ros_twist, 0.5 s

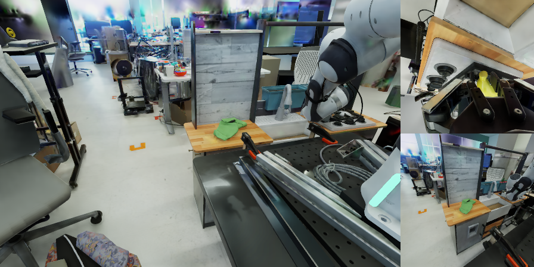R 673 -498 41, 30 -61 -74, 87 48 -4, 32. Camera -139 415 497, 85 -22 -49, -25 -97 0

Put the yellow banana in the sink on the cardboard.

twist: {linear: {x: 0.000, y: 0.002, z: -0.002}, angular: {x: 0.00, y: 0.00, z: 0.00}}
gripper: {position: 0.000}
